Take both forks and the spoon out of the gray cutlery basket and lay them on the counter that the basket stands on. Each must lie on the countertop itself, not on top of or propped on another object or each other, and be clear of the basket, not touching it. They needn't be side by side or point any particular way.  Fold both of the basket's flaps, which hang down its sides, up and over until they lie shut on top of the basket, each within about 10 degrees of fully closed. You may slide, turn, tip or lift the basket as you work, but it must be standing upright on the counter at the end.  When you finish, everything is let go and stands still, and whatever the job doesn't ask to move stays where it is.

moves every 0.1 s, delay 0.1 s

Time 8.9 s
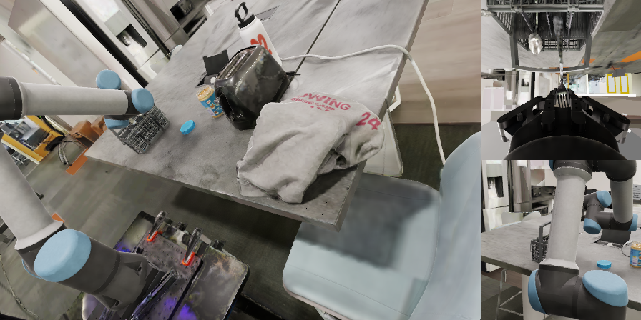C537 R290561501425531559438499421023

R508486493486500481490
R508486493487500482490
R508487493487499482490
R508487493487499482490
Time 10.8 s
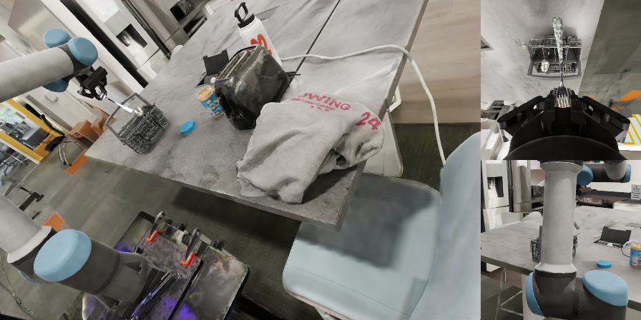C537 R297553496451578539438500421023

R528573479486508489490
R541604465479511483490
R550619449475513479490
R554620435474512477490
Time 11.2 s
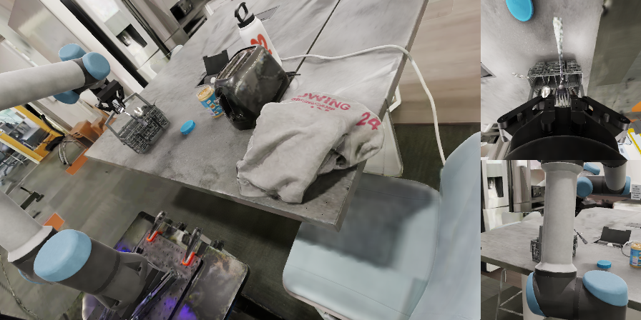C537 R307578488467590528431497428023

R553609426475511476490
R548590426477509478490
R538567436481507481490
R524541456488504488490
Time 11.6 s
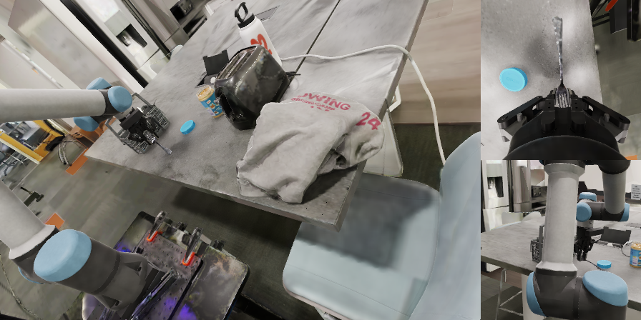C537 R327617461499600499420499440023

R510519479495501494490
R502506494
R500503499
R500502499
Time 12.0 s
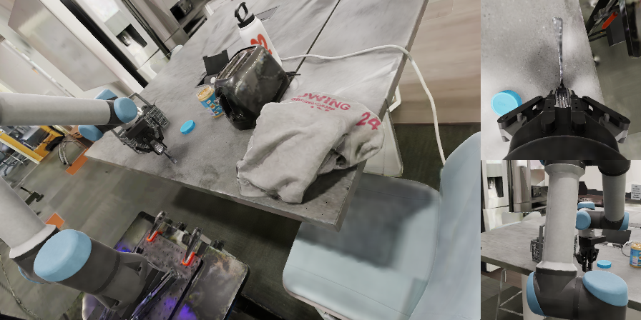C537 R330621456504600495420500440023

R500502499
R500502499
R500502499
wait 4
R500506500
R500512500
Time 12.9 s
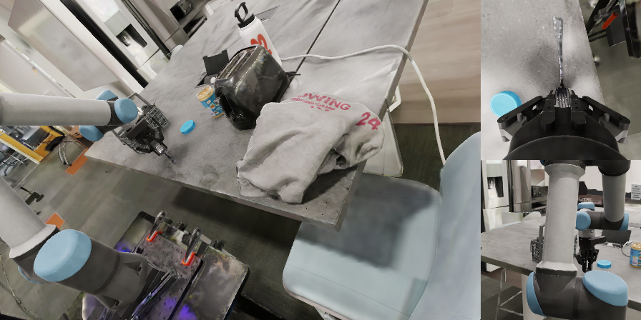C537 R330622456504600495420500440023

R500512500
R500506499
R500502499
hold
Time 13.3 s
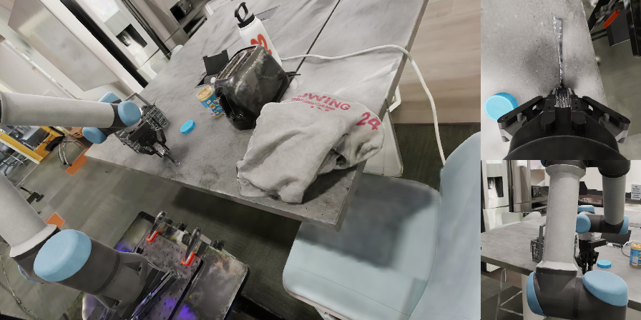C537 R330625456504600495420500440023

hold
R500500500500500500516
R500501500500500500516
R500500500500500500516
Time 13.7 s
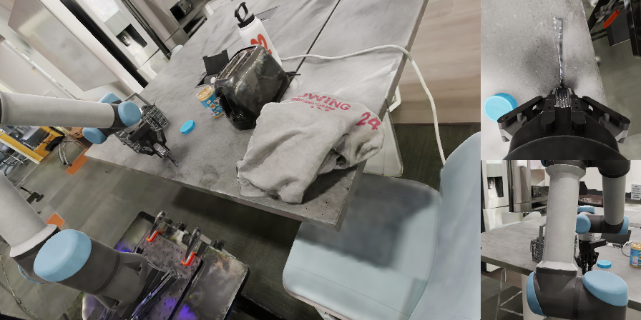C537 R330625455504600495420500440025

R500500500500500500512
R500493500
R500487501
R500482501
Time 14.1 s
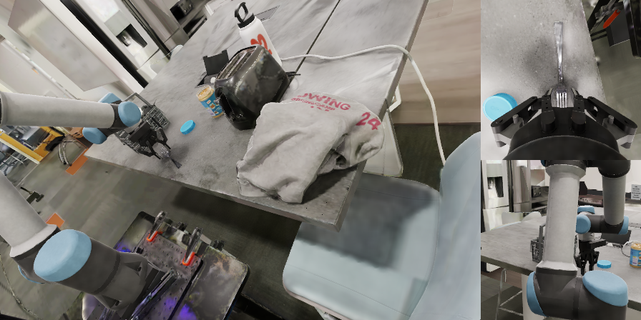C537 R330625455504600494420500440039

R500487501
R499487505506498506512
R497487510512497511512
R497488509511497510512
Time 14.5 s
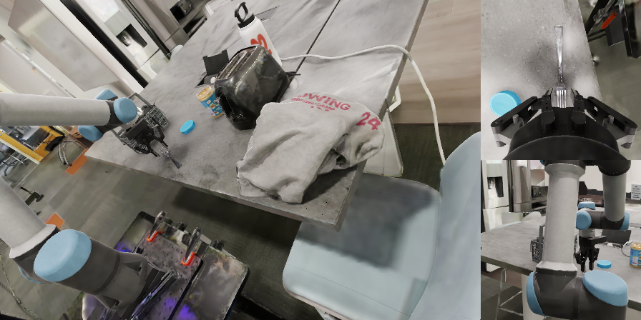C537 R329620456501600498421499439044

R496489509511497510500
R496488509512496511500
R497489508511496510500
R497489509511496510500
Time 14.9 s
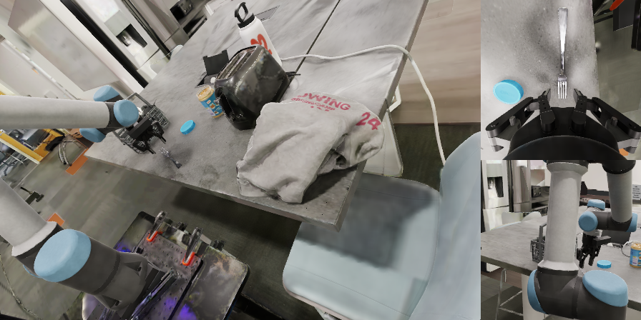C537 R328617459486598512423497436051

R497488510512496511500
R498489508511497510500
R497488508512497510500
R496488509513496511500
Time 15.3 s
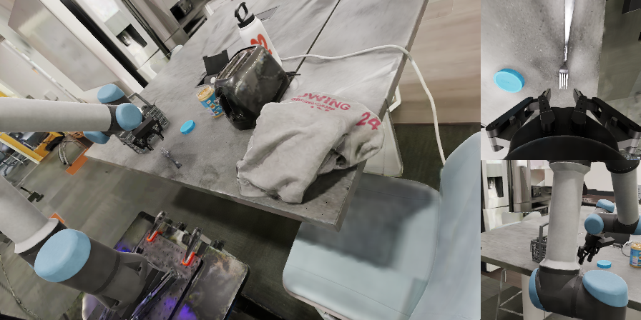C537 R327614462474594523427496432051

R497489508511497510500
R499494504505498505500
R500498501
R501498501
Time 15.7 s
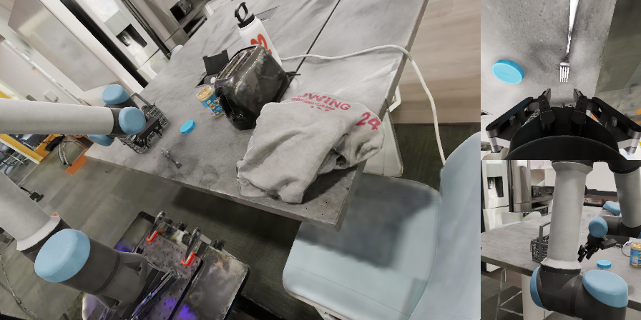C537 R325611464464588531429496429051

R501498501
R501498501
R500498501
hold
R497494514503500502500
R489481549509499506500
R475465592516498513500
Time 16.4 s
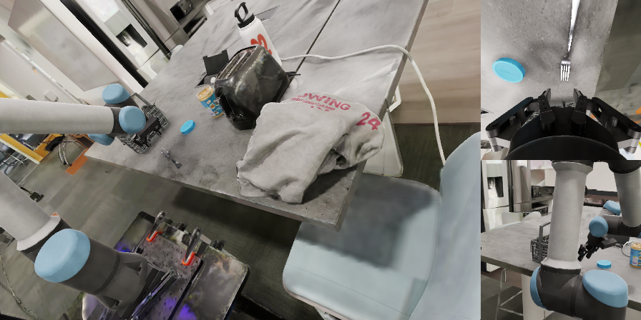C537 R325609467462586533429497429051

R460452619521495518500
R450450617521493521500
R449456596518492519500
R462472561512493513500
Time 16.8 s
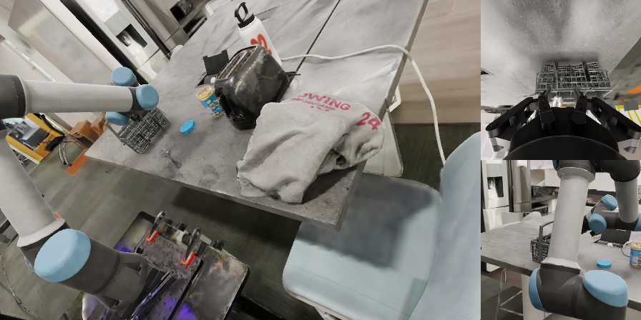C537 R311593505443566549434500425051

R480489527505496506500
R494499506
R499503500
hold
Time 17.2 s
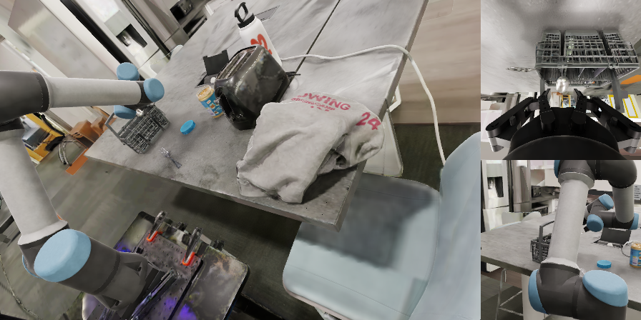C537 R304588516436557551438500421051

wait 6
R496503503
R492507506
R489510508
R489510508
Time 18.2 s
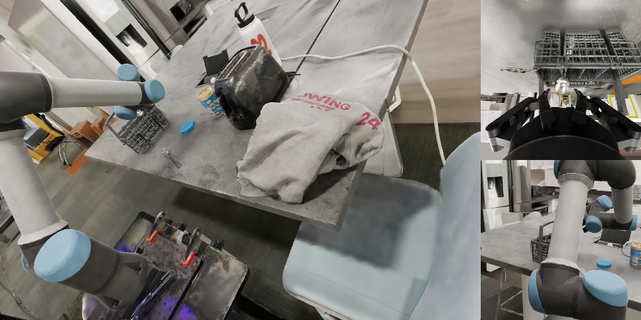C537 R301590518436558550438500421051

R490509507
R490509507
R490509507
R489510508
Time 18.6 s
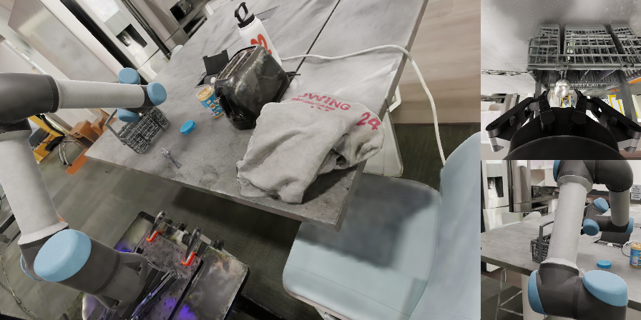C537 R298593520436558550438500421051

R489510509
R492507506
R496504503
hold
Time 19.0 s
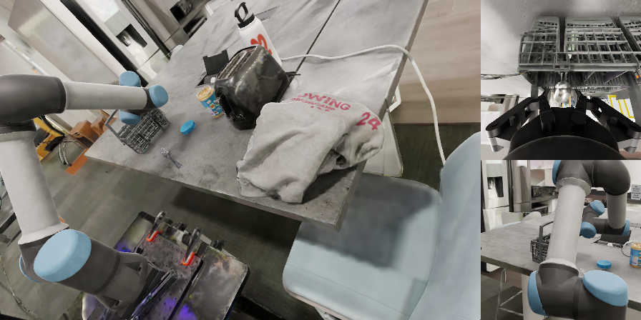C537 R295596522436558550438500421051

R499501501
hold
hold
R500501500
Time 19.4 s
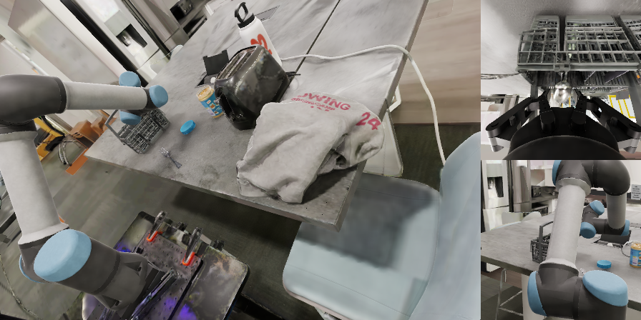C537 R295596523436558550438500421051

R500501500500500500460
R500500500500500500460
R500500500500500500460
R500499500500500500463
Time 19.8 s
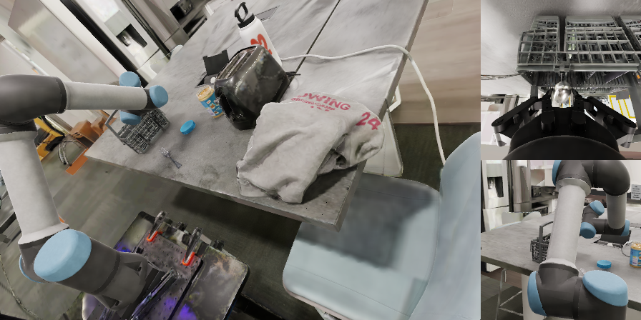C537 R295596523436558551438500421037

R504497497503500504463
R508494493506500508463
R510494492507500509490
R510494491507500509490
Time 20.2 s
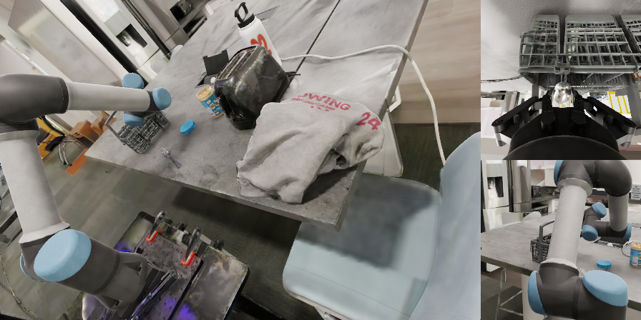C537 R297594521432550554438500421037

R511495491507500509490
R510496491506500509490
R509493493505500507490
R507490494504500505490
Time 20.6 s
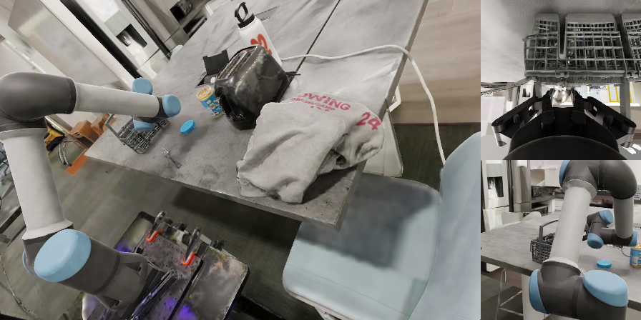C537 R299592519428539557438500421037

R507487494504500505490
R507487493504500506490
R505485495503500504490
R503484497
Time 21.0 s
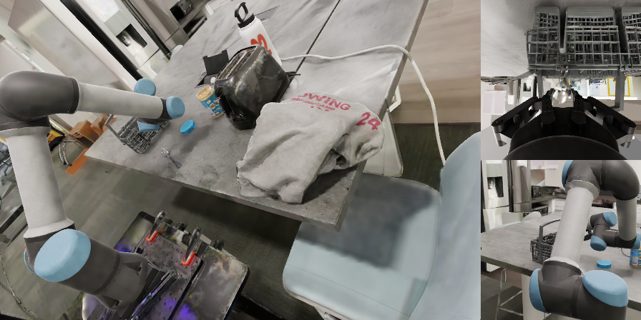C537 R302587517425531559438500421037

R501484499
R500482499
R500481499
R500483500
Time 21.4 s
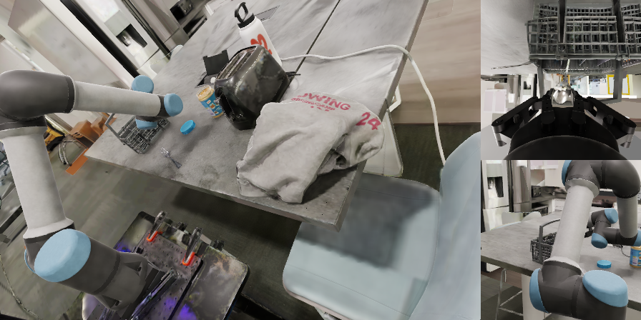C537 R302582517425531559438500421037

R501483500
R501482500
R501479500
R500479500
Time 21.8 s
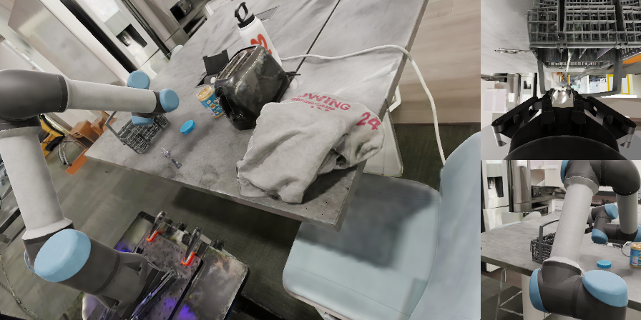C537 R302577517425531559438500421037

R500479500
R500482499
R501482500
R501481500
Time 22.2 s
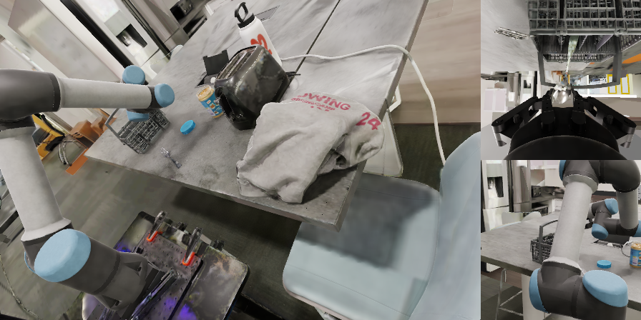C537 R302571517425531559438500421037

R501479500
R500479499
R500479500
R501482500
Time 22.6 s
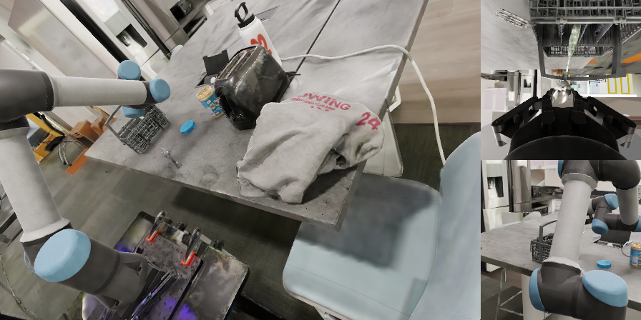C537 R302566517425531559438500421037

R504484498495500494490
R506487495490500487490
R508485492486500482490
R508486492487500481490
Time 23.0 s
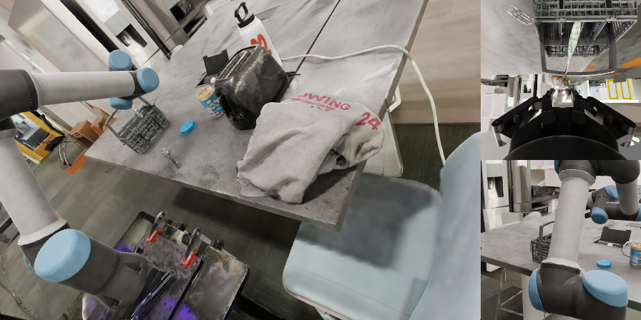C537 R304562516429543556438499421037

R508485492487500482490
R508486493487499482490
R508486493486499482490
R508486493486500482490
